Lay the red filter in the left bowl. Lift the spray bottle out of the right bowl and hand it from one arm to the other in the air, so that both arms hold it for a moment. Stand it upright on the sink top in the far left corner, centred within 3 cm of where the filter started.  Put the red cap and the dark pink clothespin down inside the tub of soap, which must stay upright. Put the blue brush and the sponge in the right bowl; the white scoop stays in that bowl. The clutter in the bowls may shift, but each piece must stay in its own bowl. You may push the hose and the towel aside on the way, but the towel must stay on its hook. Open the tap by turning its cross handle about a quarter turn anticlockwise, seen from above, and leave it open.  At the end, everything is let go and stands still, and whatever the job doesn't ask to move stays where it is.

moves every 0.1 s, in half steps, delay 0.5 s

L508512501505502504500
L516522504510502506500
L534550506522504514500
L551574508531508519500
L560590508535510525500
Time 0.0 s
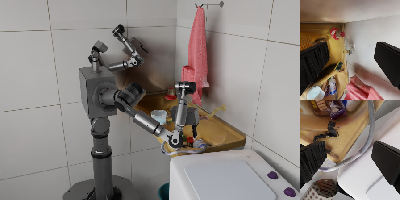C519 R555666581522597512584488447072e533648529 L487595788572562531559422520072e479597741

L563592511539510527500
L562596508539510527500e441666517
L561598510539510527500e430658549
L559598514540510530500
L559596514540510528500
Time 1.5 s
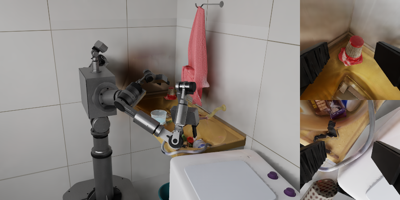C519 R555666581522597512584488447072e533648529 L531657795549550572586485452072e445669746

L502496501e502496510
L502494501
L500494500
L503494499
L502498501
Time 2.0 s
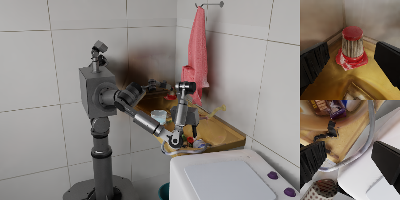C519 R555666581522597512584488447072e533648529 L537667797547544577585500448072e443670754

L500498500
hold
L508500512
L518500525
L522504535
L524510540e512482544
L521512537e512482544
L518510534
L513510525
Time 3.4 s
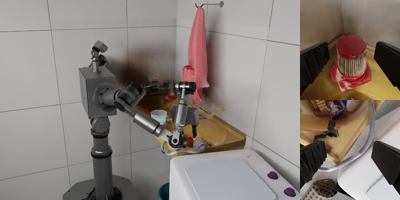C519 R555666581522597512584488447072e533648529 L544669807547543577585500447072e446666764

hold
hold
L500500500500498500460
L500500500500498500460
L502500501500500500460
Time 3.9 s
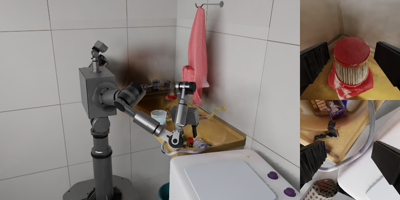C519 R555666581522597512584488447072e533648529 L546670810547543577585500448072e446665766

L500500500500500500460
L500500500500500500460
hold
hold
hold
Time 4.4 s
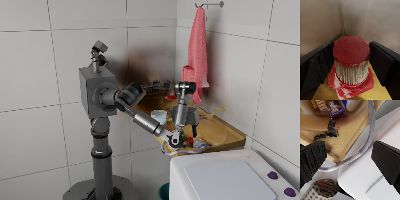C519 R555666581522597512584488447072e533648529 L546671810546543577586500448052e446665766

hold
L498482495
L494466489
L484454472488498504490
L474450454475496507490
L470476446461494510490
L467512449452490512490
L470518446450490512490e537464489
L468522448449490513490e532466496
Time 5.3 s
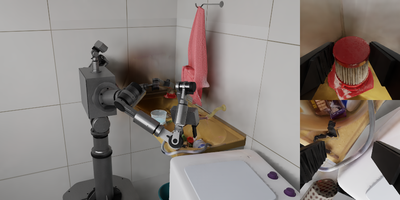C519 R555666581522597512584488447072e533648529 L544666808545545577586500449052e448664765

L470526457451490514490
L474530459449490513490
L478538465449490513490
L480542470449490513490
L483546473449490513490
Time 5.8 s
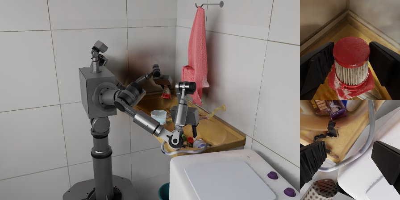C519 R555666581522597512584488447072e533648529 L535666794532577555590492458052e458656760

L484544476449490513490
L481544477451490514490
L484542476453490513490
L485540479458490513490
L486540481460492512490
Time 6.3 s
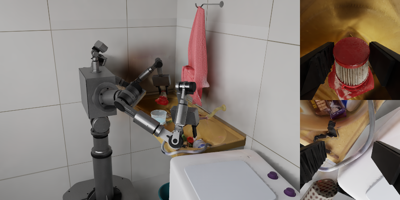C519 R555666581522597512584488447072e533648529 L528676784517598514595488472051e464649760

L487548484468494508490
L488556488476494505490
L490558492487496505490
L493556495494498504490
L495544496
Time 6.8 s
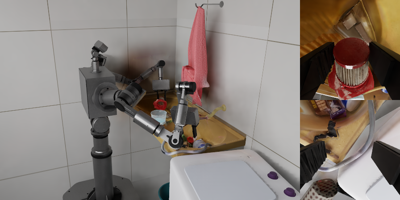C519 R555666581522597512584488447072e533648529 L523688777504596472599492485051e465646766

L496536498
L496524498
L498514499
L501506498
hold
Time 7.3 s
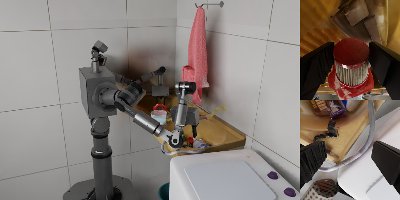C519 R555666581522597512584488447072e533648529 L521701775502591458599494491051e462649769

hold
hold
hold
L500500500500500500517
L500500500500500500517
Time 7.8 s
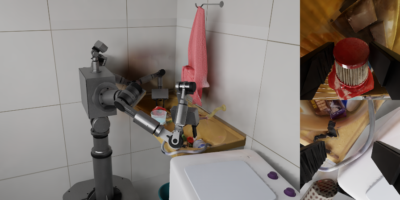C519 R555666581522597512584488447072e533648529 L520706775501591458599494491051e461651769

L500500500500500500509
hold
hold
hold
hold
hold
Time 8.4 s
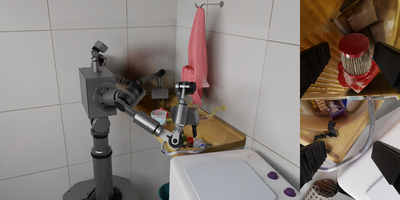C519 R555666581522597512584488447072e533648529 L520706775501591458599494491068e461651769

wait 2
R502500512501496498500 L498484499
R502500520502492496500 L498468499
R506498544504482491500 L499432497501502498500
R509496567504474486500 L498400495502504496500
R510494580505470483500 L510390482507514483500
R512494592506466481500e517498531 L516388472513522475500
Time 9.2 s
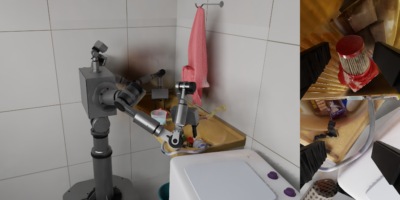C519 R555666582522597512584488447072e533648530 L520706775501591458599494491068e461650769

R511494593508466482500e516498530 L521396465517526470500
R512492592508466480500 L524398462518528468500
R510496591504466480500 L521400461518530468500
R510496595503466482500 L521398461516530468500
R507506592492472484500 L520402463516530468500
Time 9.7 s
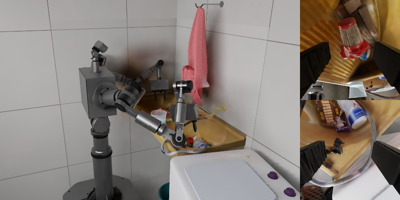C519 R557666598529593522592479466072e536649536 L520683772505592460598487483068e465646766

R504516590481476483500 L520400463518530468500e520460472
R499522580467488486500 L519404460518530468500e518462473
R495530565455500488500 L518406458519532465500
R493532558453504489500 L508426460521536461500
R492538551452506491500e475490639 L503442462521538459500
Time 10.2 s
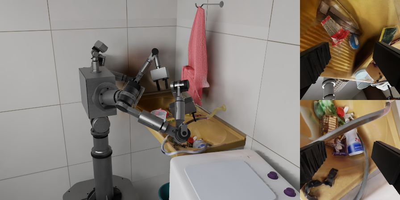C519 R560665623536586536593463495072e540649548 L526656763524593471582465454068e470639758

R512556538458506491500e464508602 L496462462521538459500
R523576529465504496500 L491476464521538459500
R543584501477504497500 L488482462524540458500e476548516
R556586486492502499500 L487484464524540458500e473550523
R551572482e480542476 L489486469520536463500
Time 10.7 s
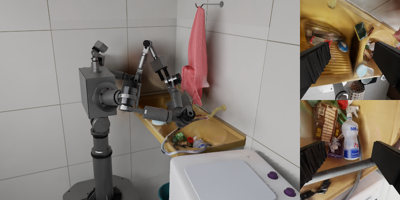C519 R560673641545589504588455515072e543644578 L530632752546585476547453425068e473633753

R543560481e475542481 L490488472518530468500
R524544488 L493492480511520479500
R515528491 L496498490507512488500e485518526
R506512496 L497498497504506495500e490508524
hold
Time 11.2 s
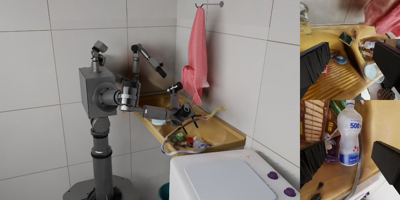C519 R571693644549586484587455522072e538648589 L528625741568567470497463407068e469643755

hold
hold
hold
R508512497
R515524495
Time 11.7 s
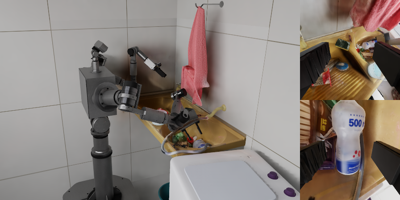C519 R576701642548586483587456522072e535654586 L526623738572560465478472406068e465648758

R520540489498504499500
R525552487e479524498
R525550487497502501500e479524498
R519546486
R517538490500504500500
R516532492
R511526494
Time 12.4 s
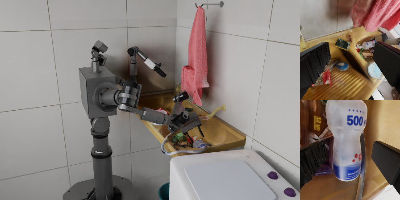C519 R580707640549586482587455522072e534655585 L526623738572560466478472406068e465648758

R509520493
R508512497497500501500e485510509
R505508498e485510511
R500504500
hold
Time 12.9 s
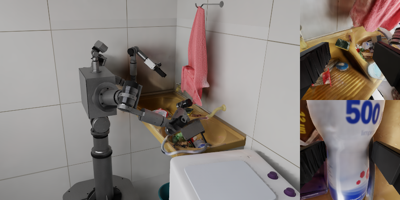C519 R585718638548586481587456520072e531659584 L526623738572560466478472406068e465648758

hold
hold
R500500500500502500460
R500500500500502500460
R500500500500500500460
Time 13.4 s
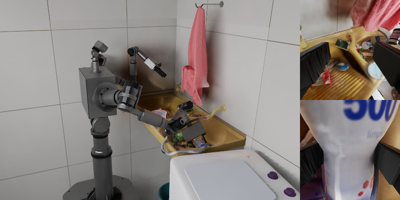C519 R587720637548586480588456520072e529660585 L526623738572560466478472406068e465648758

R500500500500500500460
R500500500500500500460
hold
hold
hold
hold
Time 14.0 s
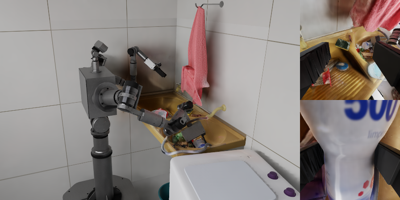C519 R587720637547586480588456520069e529660585 L526623738572560466478472406068e465648758

R495486502504498500490
R491472505506498500490
R480448518514494504490
R468422530522488505490 Le494504519
R455428546528486505490 Le493504523
R444440561532484507490e485516489
R439446563534484508490e481518494
R436450566536484508490
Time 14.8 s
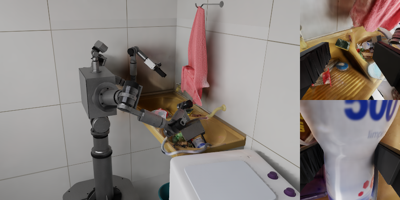C519 R584716638547587483588457520069e529661583 L526623738572560466478472406068e465648758

R439446568536484508490
R441446569533486509490 Le493504521
R447438571534490512490 Le493502523
R450434572534494512490
R455432572533498514490
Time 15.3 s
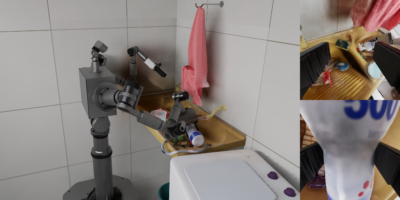C519 R571699652541590515588456520069e528663579 L526623738572560466479472406068e464648761

R457430573535500515490
R461432573535502515490
R461434573534502516490
R465446579536504517490
R467458584537506520490 Le494502515
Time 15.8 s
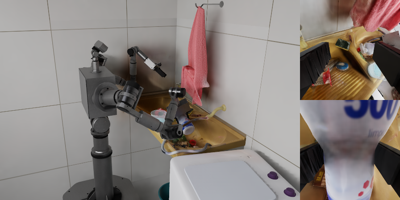C519 R556682672529583547590460514069e524665582 L526623738572560466479472406068e464648763

R473480580536508522490 L503502499e494504515
R478494580539510521490 L504506500
R476506579536512522490 L509508495500498500500
R479512578536514524490 L514510493
R482508570533512520490e466516499 L514512493
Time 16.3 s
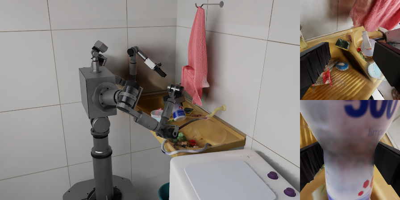C519 R546665693520566573596472499069e516667591 L526623738572560466479472406068e464648764

R484510560527508518490e485510494 L512510492
R488508540518506510490 L509506495
R493506523510504506490 L505504498e493506512
R495502511505500504490e510500496 L503502497e493504512
Re518498492
